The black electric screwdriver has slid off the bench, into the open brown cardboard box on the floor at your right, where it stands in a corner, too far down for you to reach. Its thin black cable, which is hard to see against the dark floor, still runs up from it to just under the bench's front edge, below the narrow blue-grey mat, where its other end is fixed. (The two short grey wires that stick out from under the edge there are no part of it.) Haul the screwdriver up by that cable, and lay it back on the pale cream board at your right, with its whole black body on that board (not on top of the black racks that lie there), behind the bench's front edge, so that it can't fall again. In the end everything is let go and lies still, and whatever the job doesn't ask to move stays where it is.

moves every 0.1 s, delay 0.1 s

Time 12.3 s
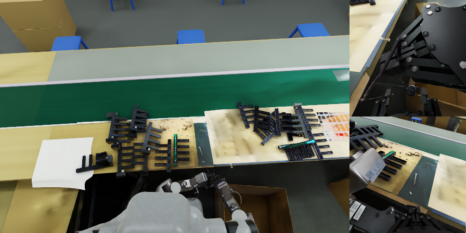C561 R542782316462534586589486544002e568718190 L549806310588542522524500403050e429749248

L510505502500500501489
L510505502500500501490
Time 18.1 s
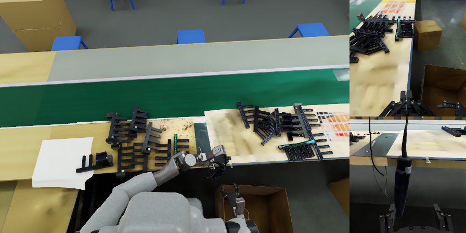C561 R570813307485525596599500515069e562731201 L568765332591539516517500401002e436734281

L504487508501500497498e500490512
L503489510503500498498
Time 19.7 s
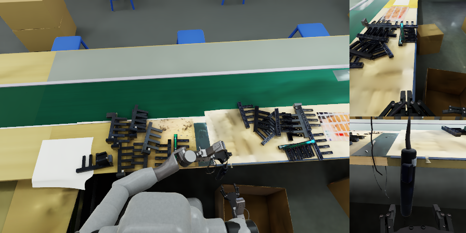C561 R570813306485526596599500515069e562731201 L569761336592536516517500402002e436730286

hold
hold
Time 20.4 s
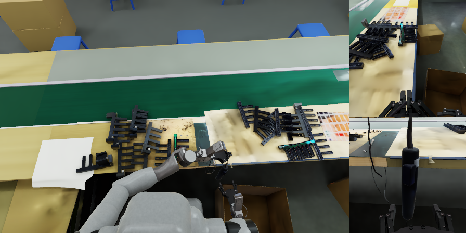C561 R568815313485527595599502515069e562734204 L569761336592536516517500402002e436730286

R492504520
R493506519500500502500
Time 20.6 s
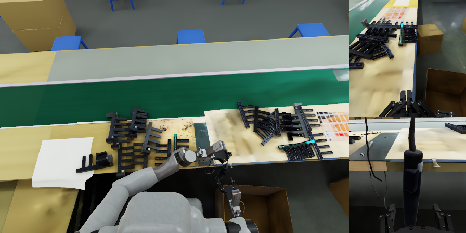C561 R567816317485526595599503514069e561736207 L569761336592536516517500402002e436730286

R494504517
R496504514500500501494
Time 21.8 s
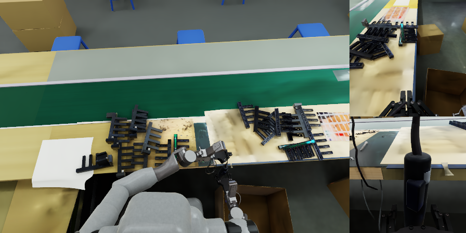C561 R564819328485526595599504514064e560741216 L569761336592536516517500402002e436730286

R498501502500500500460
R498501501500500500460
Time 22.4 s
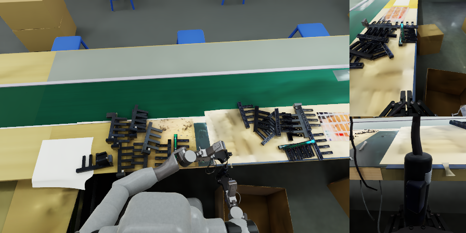C561 R564820329485526595599504514036e560741216 L569761336592536516517500402002e436730286

hold
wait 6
L500500500500500501516
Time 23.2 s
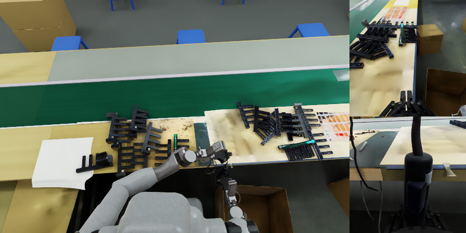C561 R564820329485526595599505514036e559741216 L569761336592536516517500402002e436730286

L500500500500500501516
L500500499500501500512
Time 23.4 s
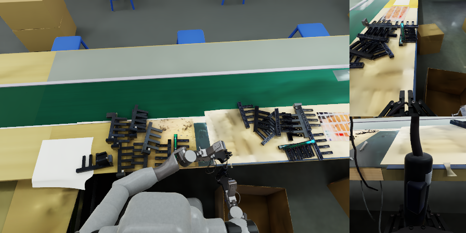C561 R563820329485526595599505515036e559741216 L569761336592536517518501402010e436730286

L499502498
L499503500
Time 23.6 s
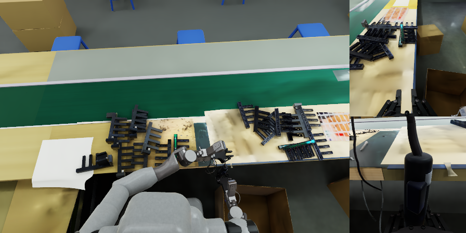C561 R563820329485526595599505515036e559741216 L569760336592535516517501401017e436729286

L499503500
L499502500
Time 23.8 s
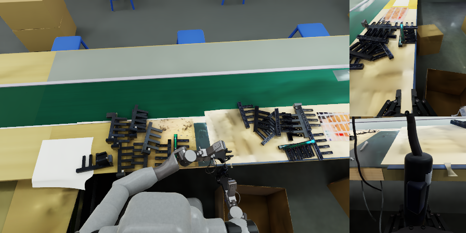C561 R563820329485526595599505515036e559741216 L569760336592535516517501401017e436729286

L492499498500500500505
L485496497500500500505
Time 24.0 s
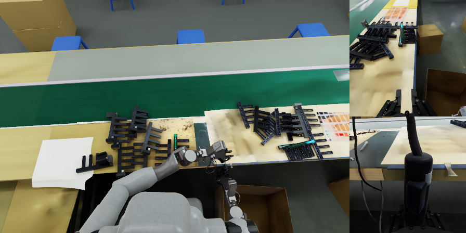C561 R563820329485526595599505515036e559741216 L569760336592536516517501401018e435730286

R502496496498499498490 L476491496499500500516
R503492492496498497490 L470486495499500499513
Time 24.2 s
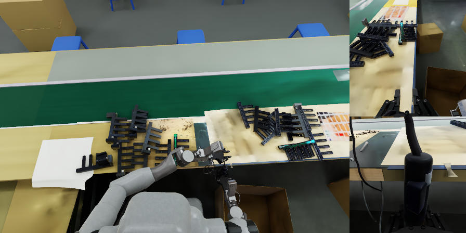C561 R563819329484526595599504515036e560741216 L565760335592537516517500401024e431730286

R504493492497498498490 L477486498500499499508
R507492488495498497490 L476485498501499499517
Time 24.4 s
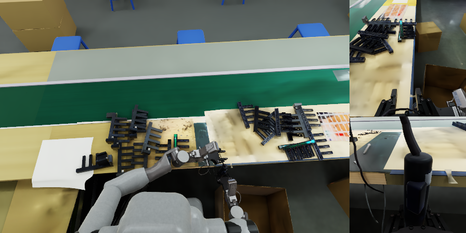C561 R563816329483528595599503517036e561739213 L559759334591538515517500401033e426731285

R509488485493497495490 L471482497501500498516e467497500
R511484482492496494490 L466480500501499497510e463496499
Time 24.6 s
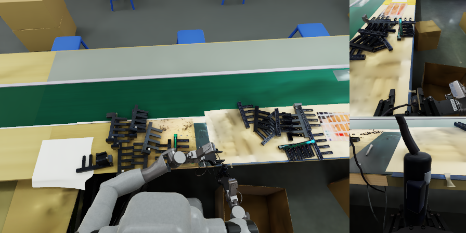C561 R563814327482531593598502519036e563737210 L554758332591538515517499401044e420731285

R509491486494497496490 L479482502502499498500
R510491490494497495490 L478483502502500498507
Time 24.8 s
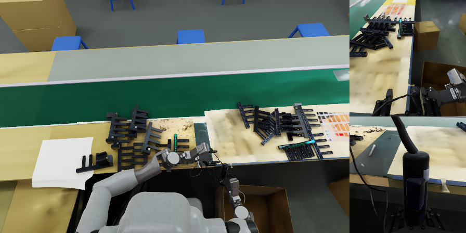C561 R565811324481536591598499521036e565734206 L548754332592536516517500401049e414731284

R506482496493494494490 L469497493499501501507
R508476497493493492490 L462499495
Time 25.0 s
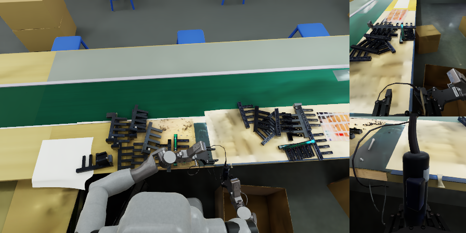C561 R567810323480542588597497524036e568731203 L543750332592535516517501401053e409730284

R506483498496495495490 L476500494
R505484500496496495490 L476502494499500501505
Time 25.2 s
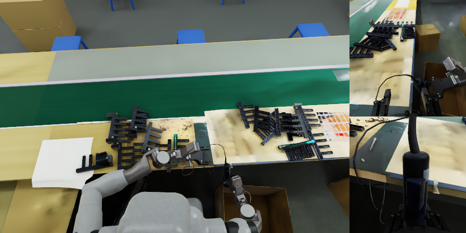C561 R568806322478547586596494528036e572727201 L537749331592535517517501401056e403729282

R507482500493495494490 L469501492499500501505
R508476502493493493490 L462501493
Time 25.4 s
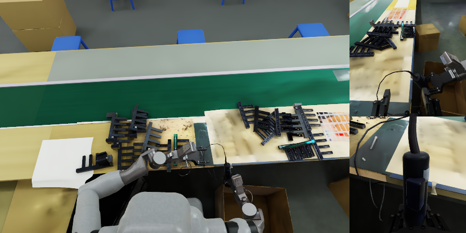C561 R569804322478552583595492530036e574725200 L532748330592535517517502401059e399728280

R506483502496495495490 L476501494
R505483502495495495490 L476502495498500500505
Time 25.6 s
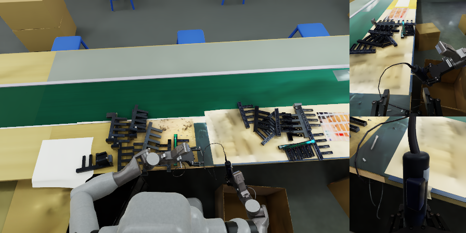C561 R571800322477557579593489535036e578722200 L526747329592535517517502402060e393727278

R507482501492494494490 L469500493498501500505
R509475504493493492490 L461501494
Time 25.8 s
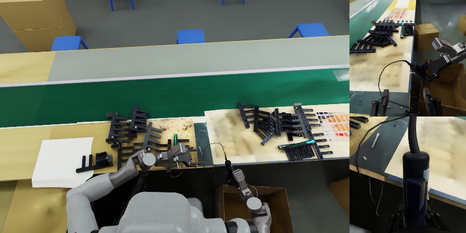C561 R572798322477562575592488538036e581719200 L521746328592535516517501401063e389726276

R505484503496495495490 L476502495e483497485
R506483506494494494490 L476503494e484497484
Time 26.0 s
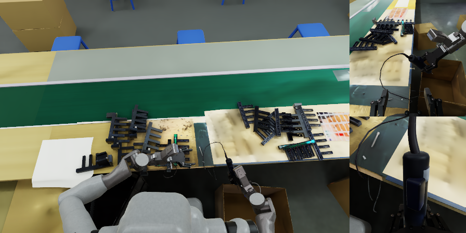C561 R574793322477566571589485542036e585716201 L514746327592535516517502401065e383724272

R510480507489492492490 L469501492
R508478510495493493490 L475502496
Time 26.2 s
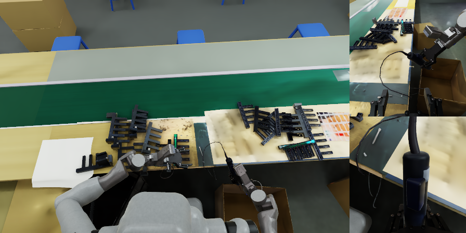C561 R575791322477572565587485547036e588714203 L510745326592535516516501401065e380723270

R508482512494493492490 L483503496499499501505
R510485512488491490490 L485503495499500501505
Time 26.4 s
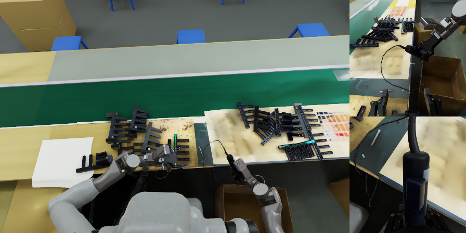C561 R577788324478576561584483552036e594712207 L505744326592535517517502401066e377721267

R511480523489489489490 L489504496
R510482525489489489490e532484550 L496504498
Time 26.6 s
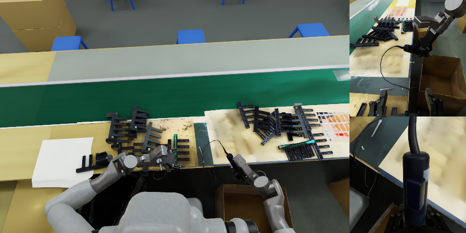C561 R579785326480583552579483559036e599709214 L503744325592535517517502401069e375720266

R511488525488489489490 L499505497
R512490528488489489490 L499505497
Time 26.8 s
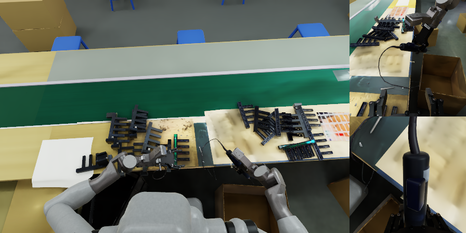C561 R581783330483589542573483566036e606705225 L502744325592535517517502401069e375719265

R513492530488490488490 L499505497
R511494528490491489490 L499505497
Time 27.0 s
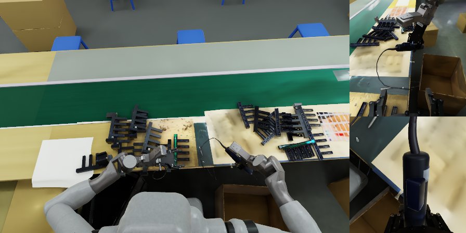C561 R582782335486594532567485573036e610699237 L502744325592535517517502401069e375719265

R512492523494494492490 L499504498
R511492528493493491490 L499503499
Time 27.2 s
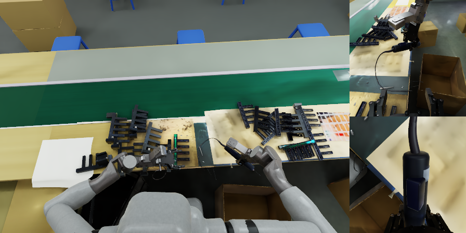C561 R584782338491597524561486578036e612696248 L502745325592535516517501401069e375719265

R510494534491491490490 L500502499
R505494537489491491490
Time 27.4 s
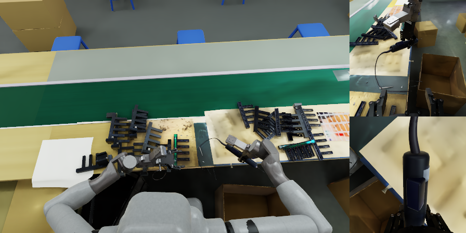C561 R587783342497599517556488582036e610699255 L502745324592536516517501401069e374719265

R504494538489491490490
R504499539491491491490
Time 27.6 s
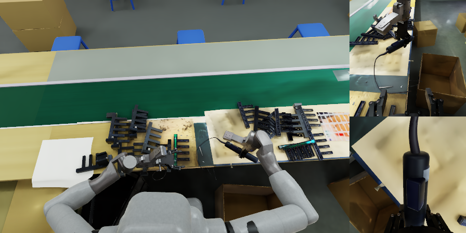C561 R589783347504600507549492587036e606704265 L502745324592536516517501401069e374720265

R504505538491492492490e477487559
R505512532493494493490
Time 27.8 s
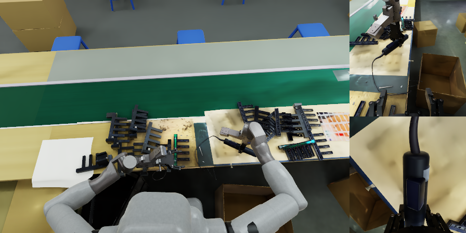C561 R589785354510600500543496590036e600705276 L502745324592536516517501401069e374720265

R506513526496496494490
R502515517496498496490
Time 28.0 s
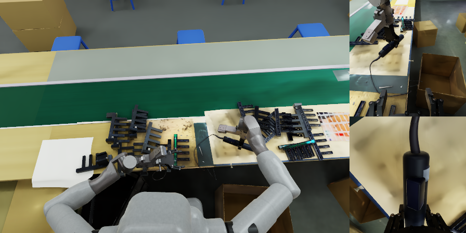C561 R590787360515599496539498592036e596703285 L502745324592536516517501401069e374720265

R500511510497499498490e486495519
R499510507e492493514
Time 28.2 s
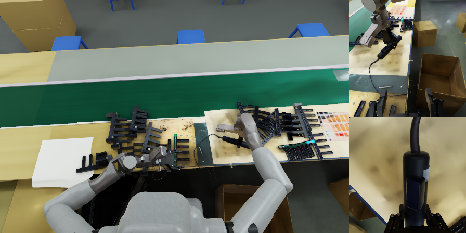C561 R590791362517598494538499593036e592704289 L502745324592536516517501401069e374720265

R504508505499499498490
R502509503
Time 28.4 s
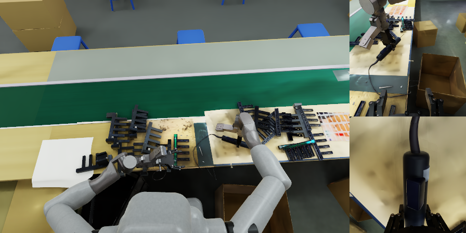C561 R590792364517598493537500593036e590703292 L502745324592536516517501401069e374720265

R500508503
R501507502
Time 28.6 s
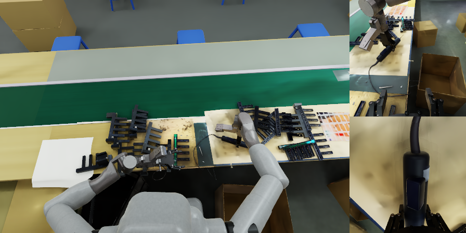C561 R590794364518598493537500593036e588704293 L502745324592536516517501401069e375720265

R501507500e498495505
R501507499e498494505
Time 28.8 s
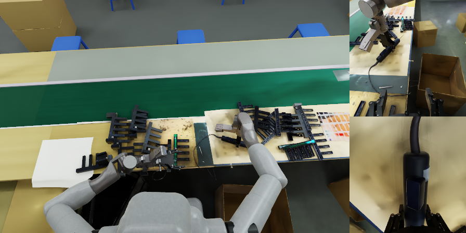C561 R590796365517598493537500593036e588704294 L502745324592536516517501401069e375720265

R504505500
R502504501
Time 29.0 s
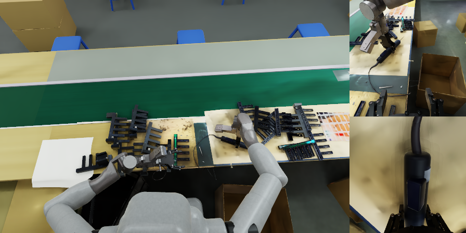C561 R590797365517598493537500593036e587703295 L502745324592536516517501401069e375720265

R501503500
R501502499
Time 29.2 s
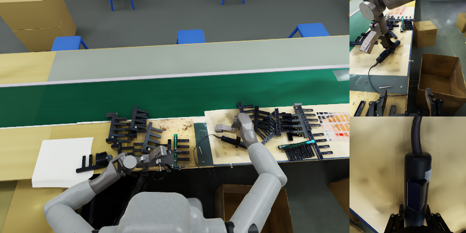C561 R590797365518598493537500593036e587703295 L502745324592536516517501401069e375720265

R501502498
R501501498
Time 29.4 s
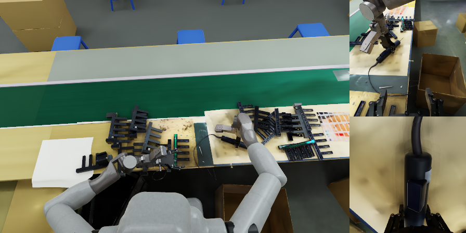C561 R590798365518598493537500593036e587703295 L502745324592536516517501401069e375720265

R501501498
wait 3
R501500499500500499518
R501500500500500499518
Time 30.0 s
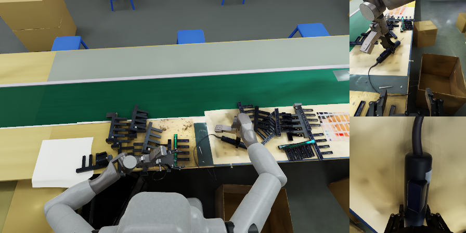C561 R590798365518598493537500593036e587703295 L502745324592536516517501401069e375720265

R500500500500499500515
hold
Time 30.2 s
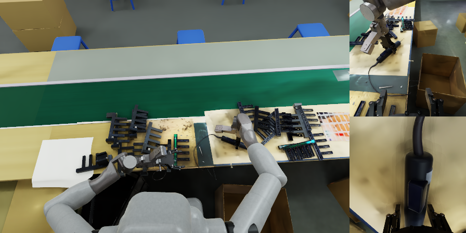C561 R590798365519598493536500593050e587703295 L502745324592536516517501401069e375720265

hold
hold
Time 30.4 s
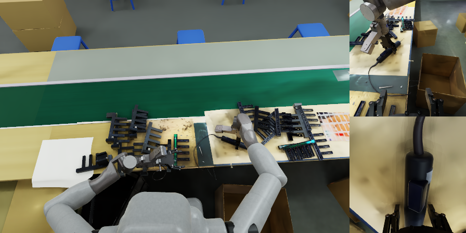C561 R590798365518598493536500593052e587703295 L502745324592536516517501401069e375720265

hold
R499493501
R498487501
R497474503500501500510
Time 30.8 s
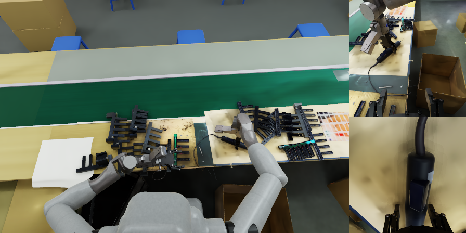C561 R590797364518598493536500593052e588702295 L502745324592536516517501401069e375720265

R495465502500500500510
R496456497501500500511
